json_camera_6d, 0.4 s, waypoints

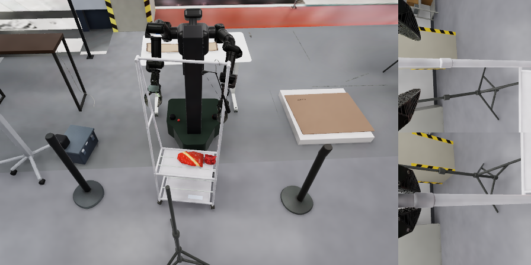R 168 -74 1977, -9 99 -7, 99 8 -7, 17. L -354 -192 2013, -8 99 -8, 100 7 -7, 75. Camera 1717, 1 -63 -77
{"right": {"position": [0.168, -0.074, 1.977], "rotation": [0.061, 0.079, 0.995, 0.994, 0.084, -0.068], "gripper": 0.017}, "left": {"position": [-0.354, -0.192, 2.013], "rotation": [0.063, 0.082, 0.995, 0.995, 0.072, -0.069], "gripper": 0.075}}

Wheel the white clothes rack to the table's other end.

{"right": {"position": [0.168, -0.074, 1.977], "rotation": [0.061, 0.080, 0.995, 0.994, 0.084, -0.067], "gripper": 0.000}, "left": {"position": [-0.353, -0.243, 2.019], "rotation": [0.061, 0.077, 0.995, 0.995, 0.079, -0.068], "gripper": 0.075}}
